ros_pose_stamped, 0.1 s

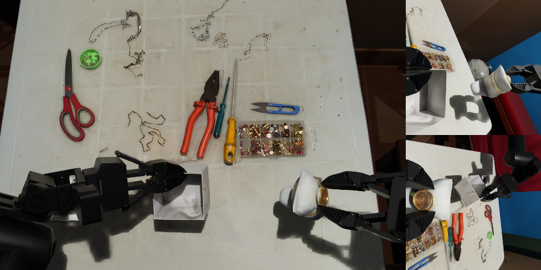R 261 -141 192, 20 84 -50, 97 -23 1, 33. L 308 107 140, 22 -91 -36, -89 -3 -46, 2. Camera 155 12 877, 29 7 -95, 2 -100 -6
right_pose: {position: {x: 0.2607, y: -0.1407, z: 0.1918}, orientation: {x: -0.678, y: -0.538, z: -0.394, w: 0.309}}
right_gripper: {position: 0.0327}
left_pose: {position: {x: 0.3083, y: 0.1071, z: 0.1397}, orientation: {x: 0.497, y: -0.659, z: 0.517, w: 0.224}}
left_gripper: {position: 0.0019}

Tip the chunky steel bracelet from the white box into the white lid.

right_pose: {position: {x: 0.2606, y: -0.1409, z: 0.1916}, orientation: {x: -0.678, y: -0.538, z: -0.394, w: 0.309}}
right_gripper: {position: 0.0000}
left_pose: {position: {x: 0.3014, y: 0.1715, z: 0.1440}, orientation: {x: 0.487, y: -0.650, z: 0.570, w: 0.123}}
left_gripper: {position: 0.0000}
